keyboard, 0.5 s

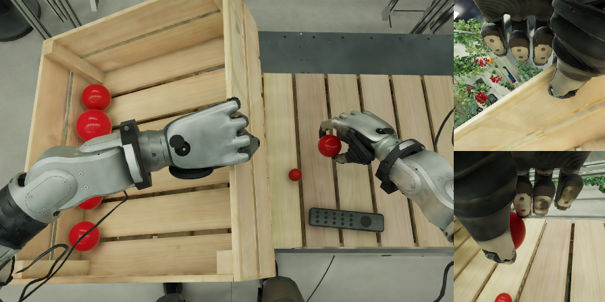R 198 575 187, -25 96 -11, 35 -1 -94, 33, tips -7 -80 135, -10 -130 139, 3 -89 86, 15 -87 85, 32 -94 83. L 26 433 155, 39 82 42, 90 -44 1, 7, tips 2 90 129, 0 111 132, 9 87 86, 22 90 85, 38 96 78. Camera 986, 3 95 30, 100 -3 0

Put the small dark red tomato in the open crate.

R> a1 x8 L> d14 f15 s1 j3 x7
